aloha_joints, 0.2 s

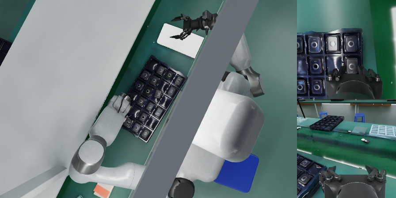R joints 83 -73 -87 115 5 -30 -78, 299 -452 202, 75 32 -58, 37 -93 -3, 89. L joints 131 82 -66 -106 99 -36 -12, 352 28 100, 0 0 -100, 99 -14 0, 39. Camera 208 25 1480, 3 -6 -100, -90 -43 0
[2.291, 1.438, -1.146, -1.854, 1.732, -0.621, -0.201, 0.43, 1.455, -1.280, -1.511, 2.009, 0.088, -0.530, -1.362, 1.00]

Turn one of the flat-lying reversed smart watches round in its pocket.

[2.229, 1.418, -1.163, -1.891, 1.717, -0.636, -0.231, 0.32, 1.455, -1.280, -1.511, 2.009, 0.088, -0.530, -1.362, 1.00]
